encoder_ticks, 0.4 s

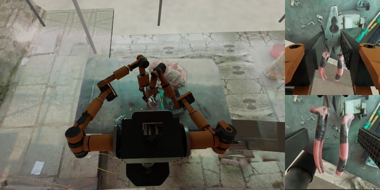R joints 158 -107 -115 -74 32 138 20, 381 -25 189, -4 6 -100, 50 -87 -7, 72. L joints -154 -105 155 -58 -72 103 -99, 436 7 186, -33 -11 -94, 50 -86 -8, 24. Camera -156 39 1322, 46 0 -89, -3 -100 -1
3841,829,735,1210,2413,3612,2278,72,297,852,3813,1386,1230,3220,924,24

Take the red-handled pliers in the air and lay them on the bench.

3907,812,775,1223,2423,3667,2287,42,296,852,3811,1384,1229,3219,924,0
